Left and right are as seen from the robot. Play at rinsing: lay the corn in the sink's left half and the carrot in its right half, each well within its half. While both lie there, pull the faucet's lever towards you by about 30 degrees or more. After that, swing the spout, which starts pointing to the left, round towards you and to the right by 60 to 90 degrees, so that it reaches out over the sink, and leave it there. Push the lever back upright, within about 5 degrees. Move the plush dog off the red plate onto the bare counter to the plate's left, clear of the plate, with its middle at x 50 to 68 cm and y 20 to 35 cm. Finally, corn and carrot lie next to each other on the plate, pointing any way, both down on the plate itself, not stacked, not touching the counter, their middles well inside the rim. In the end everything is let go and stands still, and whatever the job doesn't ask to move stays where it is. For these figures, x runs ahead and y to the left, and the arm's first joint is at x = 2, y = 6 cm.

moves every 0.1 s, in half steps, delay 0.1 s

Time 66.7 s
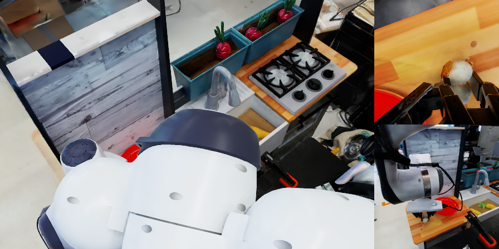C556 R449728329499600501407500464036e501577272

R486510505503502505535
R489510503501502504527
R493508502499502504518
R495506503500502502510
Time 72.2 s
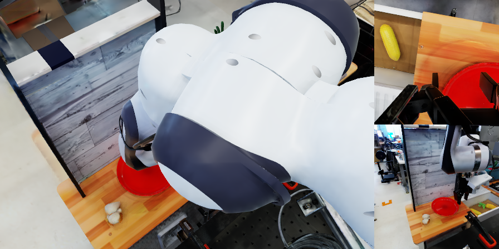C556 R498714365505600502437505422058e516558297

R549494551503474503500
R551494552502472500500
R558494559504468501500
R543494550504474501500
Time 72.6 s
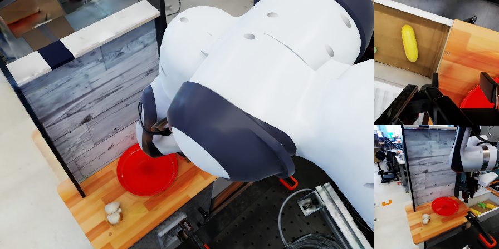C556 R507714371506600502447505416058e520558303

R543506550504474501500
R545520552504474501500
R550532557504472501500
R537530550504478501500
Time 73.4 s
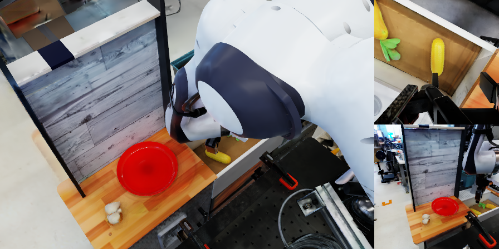C556 R523720381507600502461504408058e528562314

R502580544506494501500
R494572542508494502500
R489564538507494504500
R487558536505494503500
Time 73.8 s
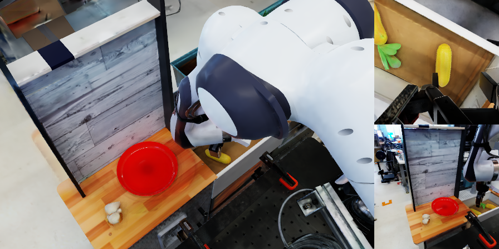C556 R526730383508600502461505408058e528571319

R488550534505494503500
R490544533505494503500
R489538530505494505500
R489536528505494505500
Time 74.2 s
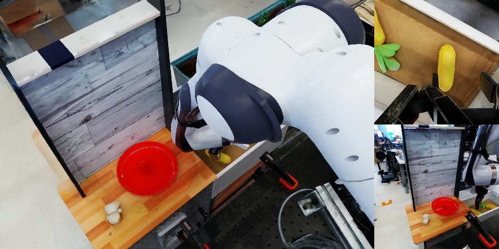C556 R526735384508600502462505408058e528576321

R489536528505494505500
R491534529505496503500
R489530528505496503500
R489524526505496503500
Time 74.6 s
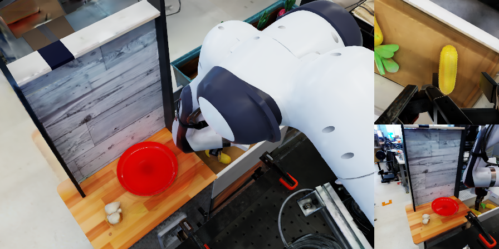C556 R526738385508600502462505408058e529579322

R488520524505496503500
R488516522505496503500
R488514522505496503500
R488514522505496503500
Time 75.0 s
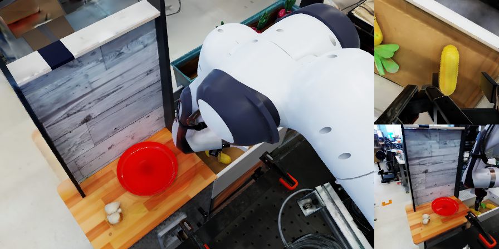C556 R526739386508600502462505408058e529580322

R491514518505498503500
R495512513
R499508506
hold
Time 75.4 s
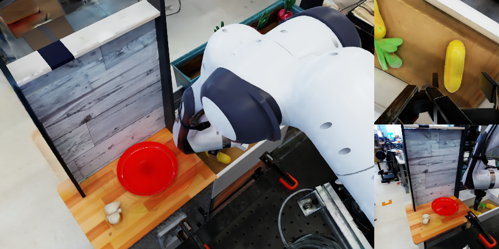C556 R525741388506600504464506407058e530582324

hold
R497496497
R499496498
R500496498
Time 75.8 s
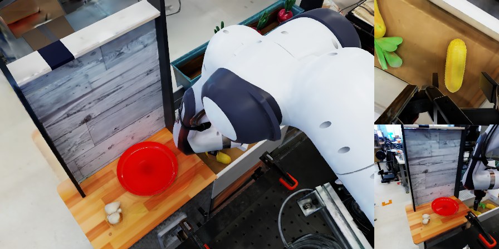C556 R525741388506600505464507407058e531582324

R500496498
R500496498
R500496498
R500496498
R500496498
R502526499500496500500
R504556501500492500500
R506578501500490500500
R505580505500492500500
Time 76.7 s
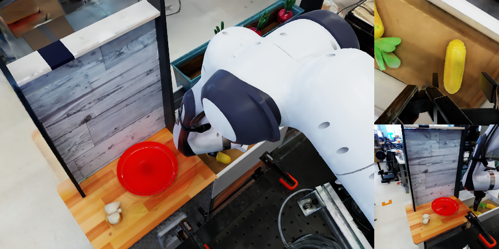C556 R525743388506600504465506407058e530584324

R504572509
R501550515
R498532516
R497520514501498504460
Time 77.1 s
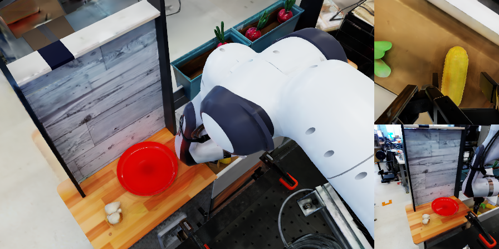C556 R526751387508600504467507406058e530591325

R497514512501498504460
R500512508499498504460
R501512506500498502460
R501510504500498502463
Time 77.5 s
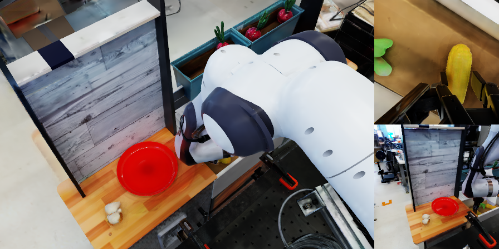C556 R525752388507600505467507406038e531593325

R501508502500498502470
R500508502500498502472
R500508500500498500472
R500508500500498500472
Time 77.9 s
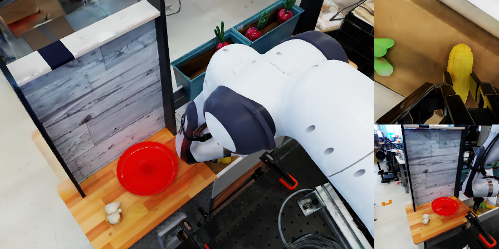C556 R525753389506600505467506406028e532593326

R500508500
R500508500
R500508500
R500508500
R500506498
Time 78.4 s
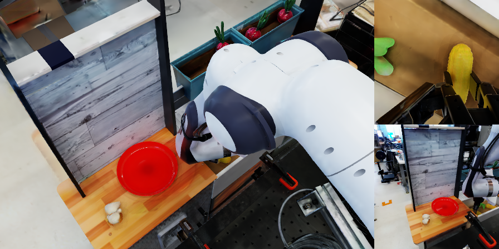C556 R525753389506600505468506406028e532593326

R500502498
R497456495
R492410490
R493412488
R496420483
R502440476
R507458473
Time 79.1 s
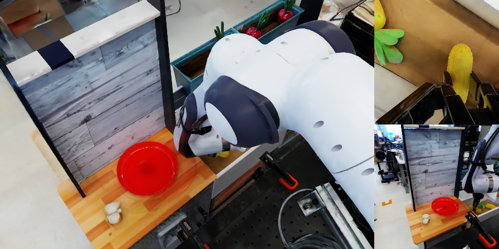C556 R523746391505600507468508406028e532588326

R511472472
R514482477
R516492485
R512498493
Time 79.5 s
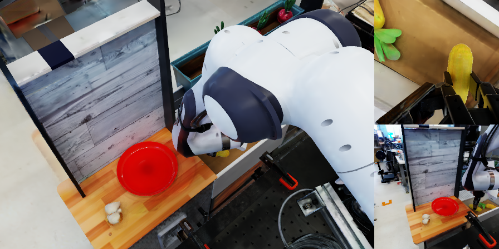C556 R523741388505600506468507405028e531583324

R506502499
R501504504
R497504505
R495504505
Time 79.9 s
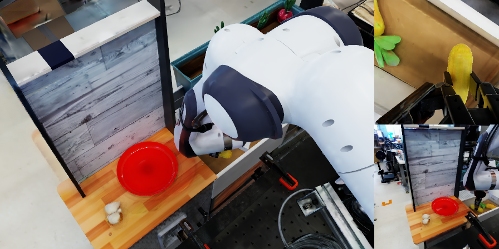C556 R525741387506600505468506405028e531582324

R495504505
R495504505
R496504507
R497504505
R499504506
R500506502
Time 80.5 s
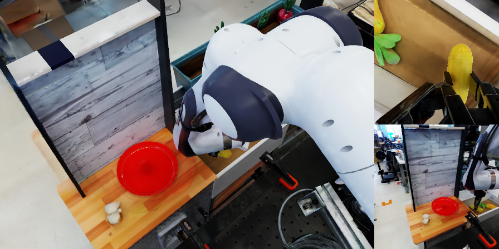C556 R524741387506600505468506405028e531581324

R501506502
R502506500
R502506500
R496458491
R491408479
R479364466
R470330445
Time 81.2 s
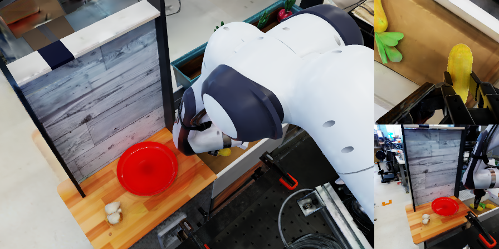C556 R524738388506600506468507406028e530579323

R477360443
R467390432496498501490
R460424428496494499490
R450444426496490499490
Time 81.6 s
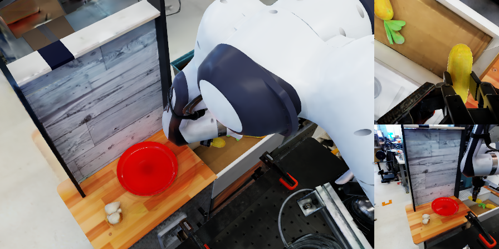C556 R517720384505600506468507405028e528564315

R459458439499492498490
R450468443499490498490
R443476445499488498490
R433480445498486500490
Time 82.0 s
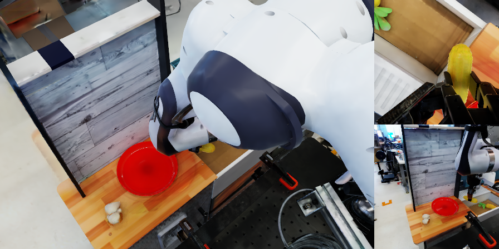C556 R508716377505600506473507404028e525560310

R445482454500488500490
R439484454500488500490
R435484455500488500490
R423486454500486500490
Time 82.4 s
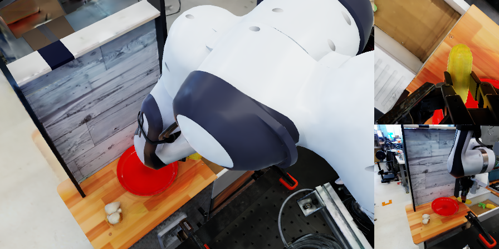C556 R498716371505600506480507402028e521560305

R435486462500488500490
R431490461498488500490
R431496463498488500490
R423500461500486500490
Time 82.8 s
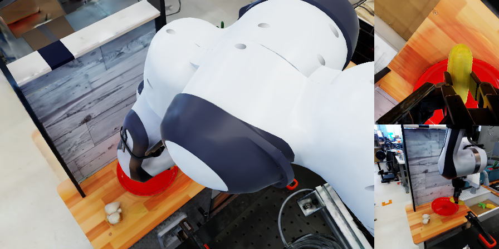C556 R487715364505600506486507401028e517560300

R436502468500488500490
R445524474500492500490
R457538481
R464548489500496500490
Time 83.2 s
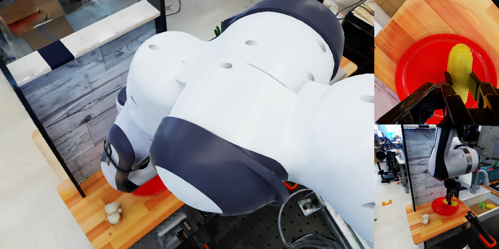C556 R478716359504600506491506401028e514562297

R467548492
R469544492
R471534493
R475526494
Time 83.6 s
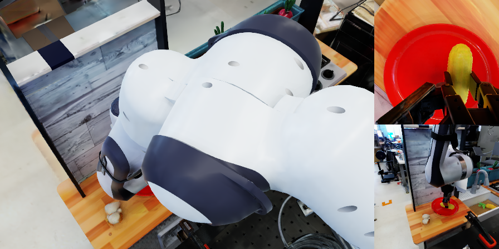C556 R474722358505600506493506400028e512567297

R479518495
R485516494
R489516495
R491518494
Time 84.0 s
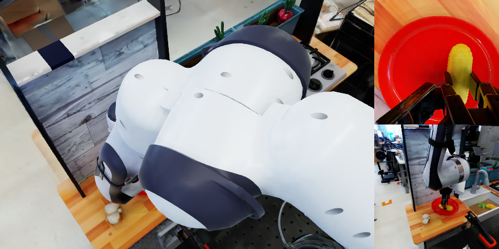C556 R472725358505600506493507400028e511570297

R491522494
R491516494
R491512496500498502523
R491506496500498502523
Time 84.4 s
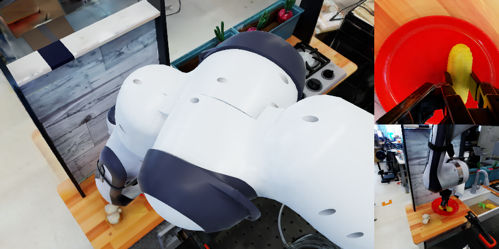C556 R472727358505600506493507400028e510572297

R490502498500498502523
R493502496500498502516
R493502496500500502508
R495502497
